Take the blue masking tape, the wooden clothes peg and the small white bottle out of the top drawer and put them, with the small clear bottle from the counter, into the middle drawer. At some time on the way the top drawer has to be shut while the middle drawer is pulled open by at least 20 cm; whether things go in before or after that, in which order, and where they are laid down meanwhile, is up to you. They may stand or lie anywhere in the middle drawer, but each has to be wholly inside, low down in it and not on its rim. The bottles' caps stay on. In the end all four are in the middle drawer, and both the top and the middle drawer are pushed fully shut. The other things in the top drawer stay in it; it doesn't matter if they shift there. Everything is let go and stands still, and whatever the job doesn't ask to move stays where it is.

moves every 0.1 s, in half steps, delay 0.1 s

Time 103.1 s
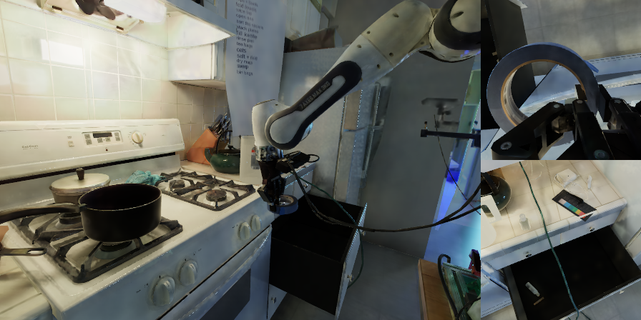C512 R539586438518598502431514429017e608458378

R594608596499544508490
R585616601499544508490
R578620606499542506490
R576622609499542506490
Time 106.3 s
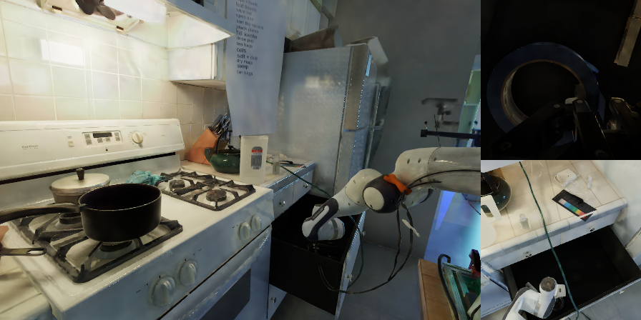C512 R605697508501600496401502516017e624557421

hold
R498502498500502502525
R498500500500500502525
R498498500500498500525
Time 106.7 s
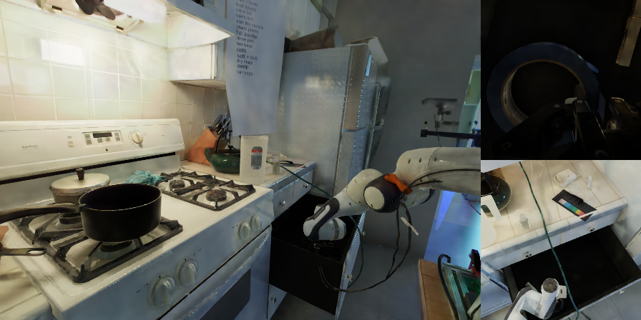C512 R605698507499600495402500519026e625557422

R498498500500498500516
R500498500500498500507
hold
hold
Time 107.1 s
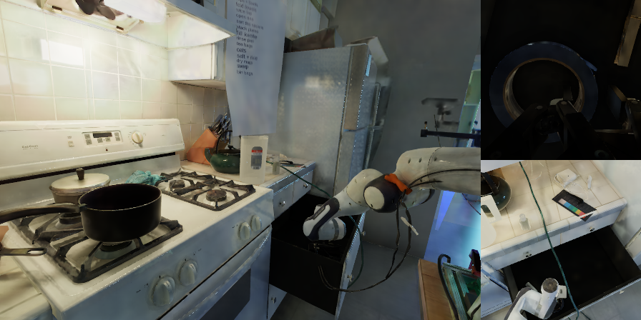C512 R605697507499600495402500519042e625557422

hold
R500486500
R500474502
R491438506502498498500
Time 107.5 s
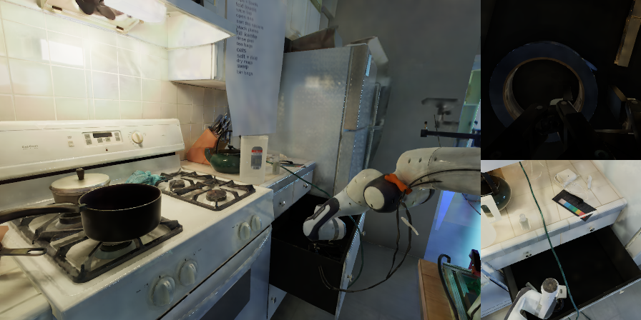C512 R605697508499600495402500518042e625555422

R482406507503496496500
R459366511505490493522
R441336510506484491522
R433318508508480487520
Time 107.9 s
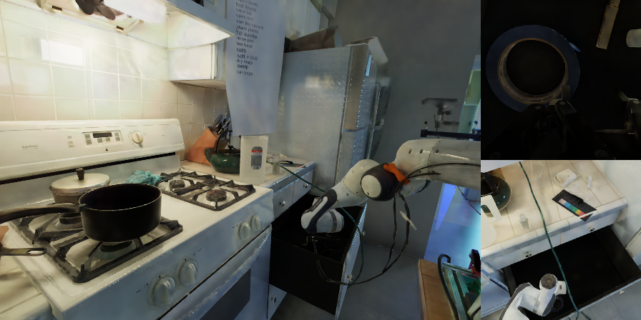C512 R598684513499600500401499514054e620543424

R438310507511476486510
R453308504514472488500
R467308502516466491500
R486308498517462495500
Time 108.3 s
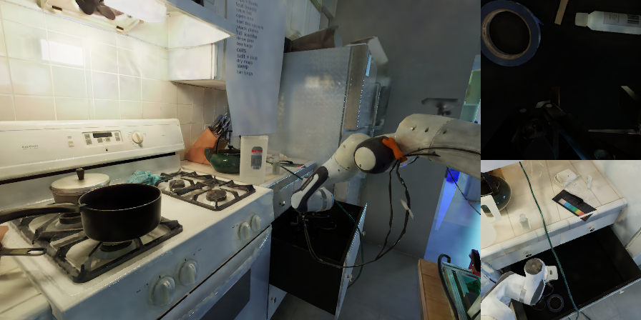C512 R585657519501600507400501501064e613522424

R499304496518458499500
R503302492518456501500
R500300490518454503500
R492298488517454505500
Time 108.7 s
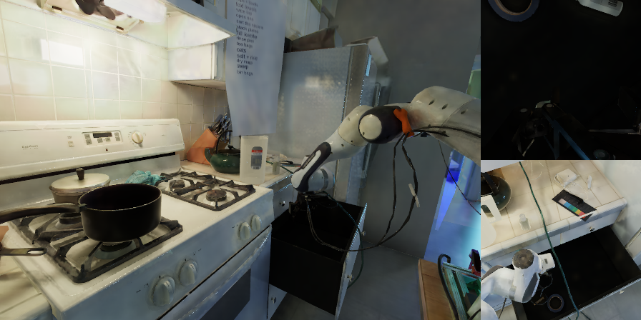C512 R581630523496598518402500480064e613500420

R488300490517452505500
R485302493517452505500
R485304495519452506500
R484306499519452506500
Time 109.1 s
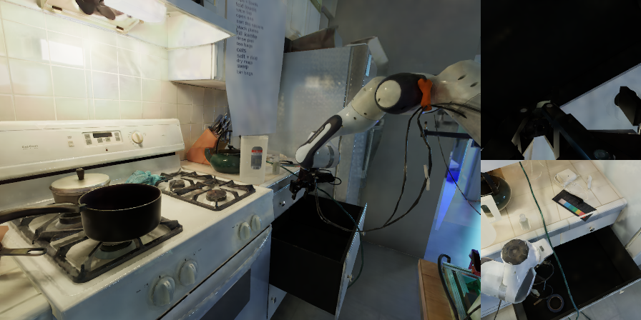C512 R576600526487596525410498457064e619482414

R486310501519452506500
R481316505517452505500
R476322510517452505500
R464346518517454505500
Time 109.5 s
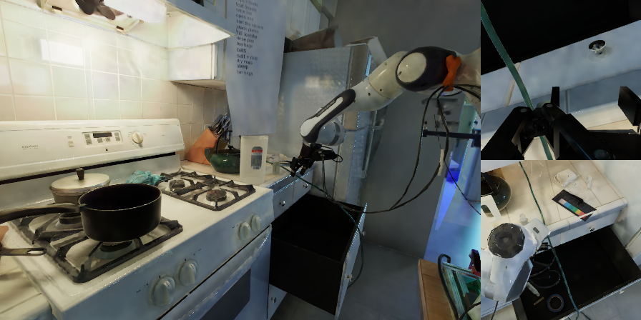C512 R571572529475592531423501437064e626471409

R454366528515456505500
R444410541513460504500
R438444552511464504500
R441488556509472506500
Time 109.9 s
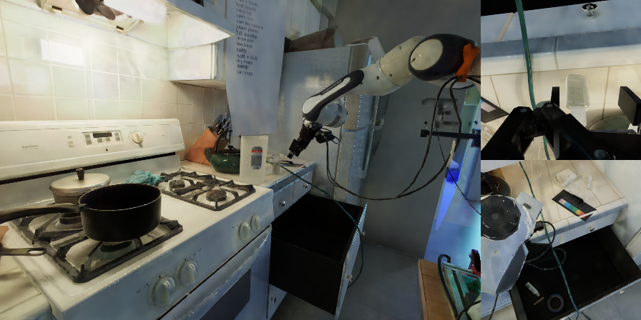C512 R564554533467589532438505421064e629468407

R445522559507480505500
R460538552503490505500
R472540544
R484524534
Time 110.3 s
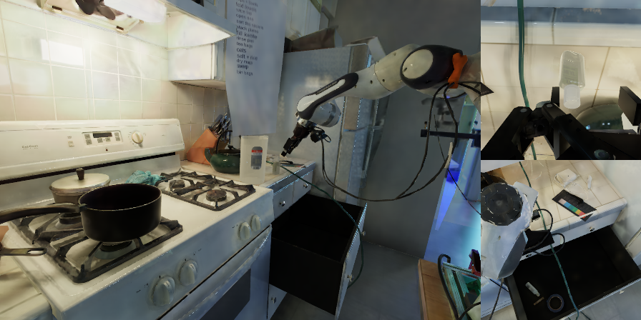C512 R557557538462587532445506417064e628473411

R491510525
R495500517
R498498512
R498500510
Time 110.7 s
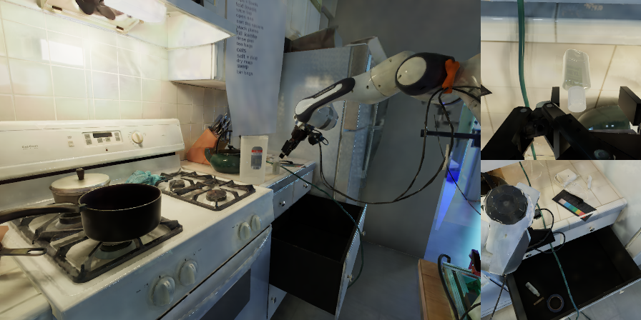C512 R556558540461587532445506417064e627476414

R501502508
R501504508
R501504506
R501504504
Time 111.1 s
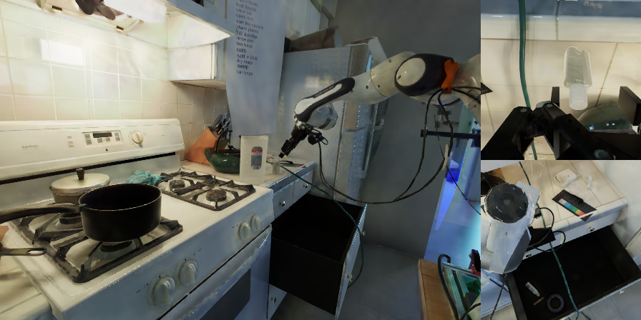C512 R556558540461587532445506417064e627477414

hold
hold
hold
hold
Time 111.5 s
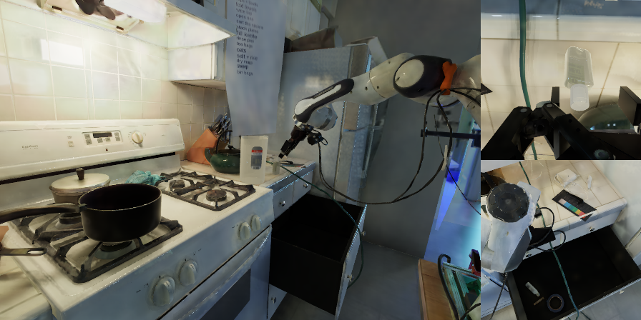C512 R555558541461587532445506417064e627478414

hold
hold
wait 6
R498506502500498498500
R495514505
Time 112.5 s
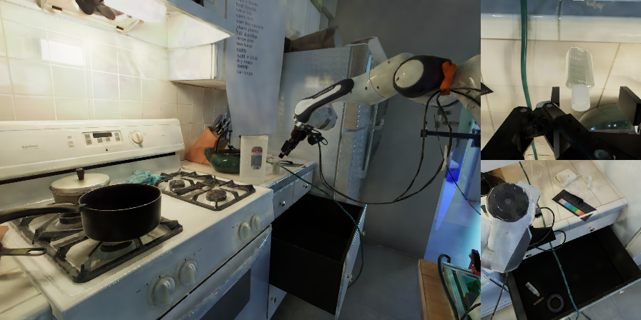C512 R556558541462587532445507417064e627478415

R487530514500494500500
R480546523500492500500
R474556530500490502500
R470562533502490502500
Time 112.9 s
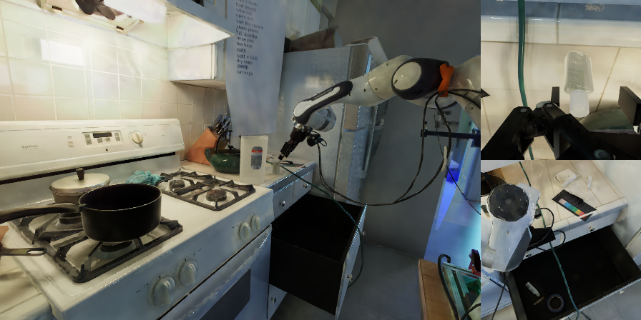C512 R554562541462588530447506415064e626481416

R470556533502492502500
R470550531504494503500
R473538528504494503500
R477530526504496503500
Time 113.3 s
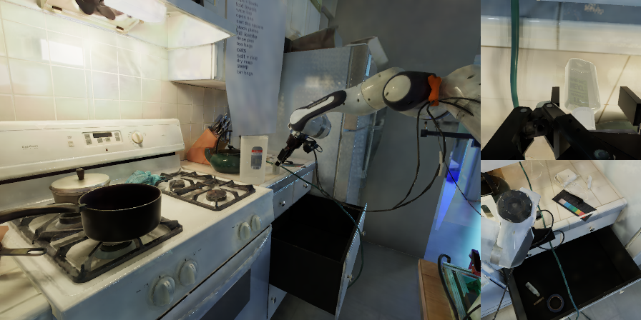C512 R551570544462588529449506414064e624488420

R484520523
R488516520
R491510515
R494506511
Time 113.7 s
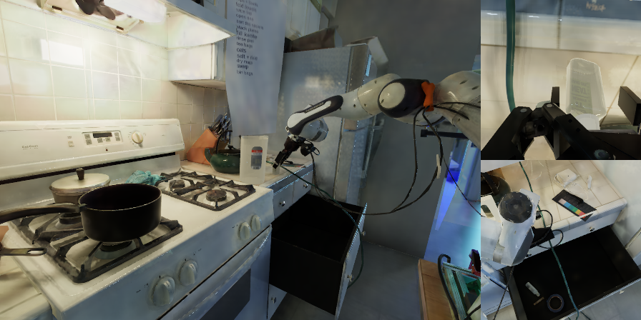C512 R549573546461587530449506414064e623491421

R496504509
R496504509
R499504508
R499504508
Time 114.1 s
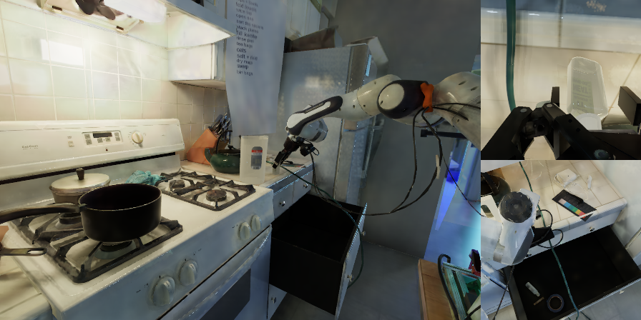C512 R549573546461587530449506414064e622492421

R499506506
R497504504
R497502504500498500460
R498500502500498502460
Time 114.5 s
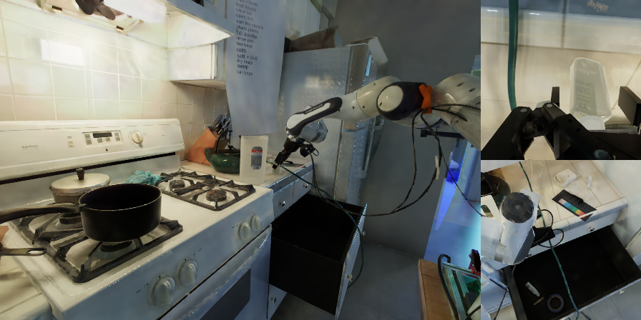C512 R549574547461587530450507414062e622493422

R498498500500498502460
R498498498500500502460
R498498498500500502460
R498498498500500502460
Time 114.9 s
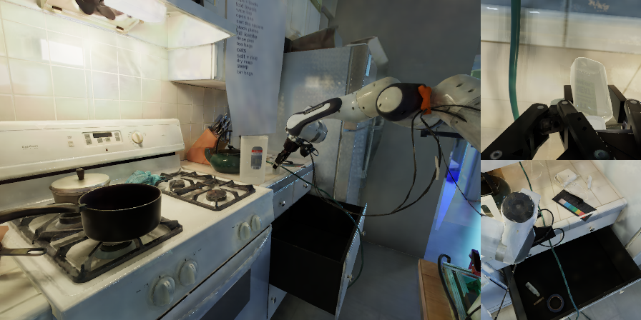C512 R549574547461587530450507414041e622494422

R498498498500500502460
hold
hold
hold
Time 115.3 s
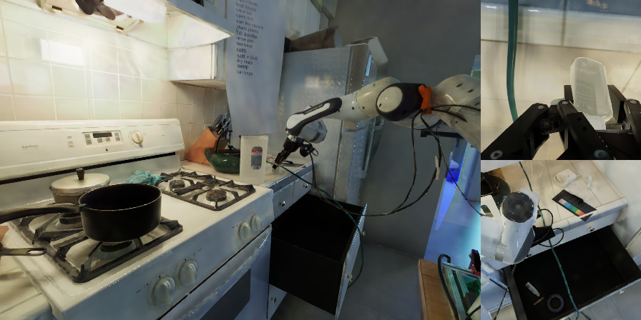C512 R549574547460587530450507413041e622494422

hold
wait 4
R505488493
R512478490
R533460474498500498490
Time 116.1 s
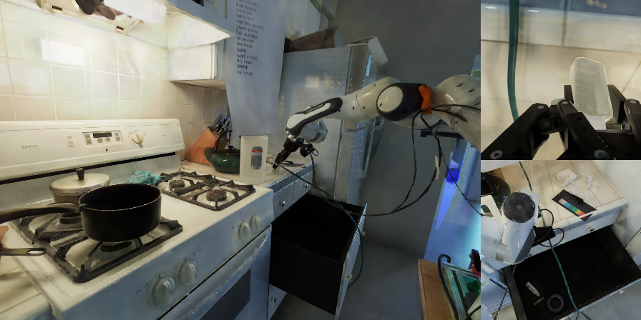C512 R549573547460587530450506413041e623492422

R553444457
R582454431497502495490
R604472409495502493490
R608516400494504491490
